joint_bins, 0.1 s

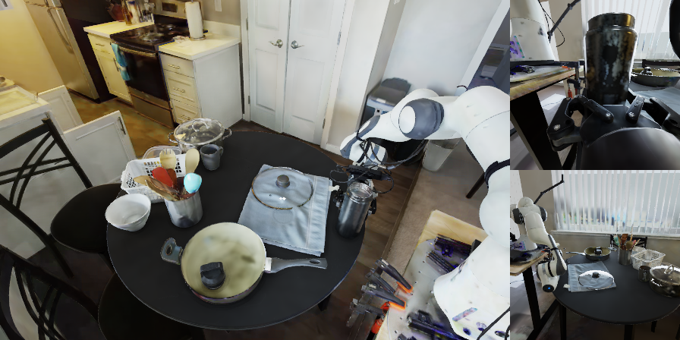R joints -45 76 1 -78 31 67 15, 348 -139 91, -28 96 1, 96 28 -2, 89. Camera 204 552 830, 50 -58 -65, -76 -65 -1

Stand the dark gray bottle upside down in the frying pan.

128 128 128 127 128 128 128 255
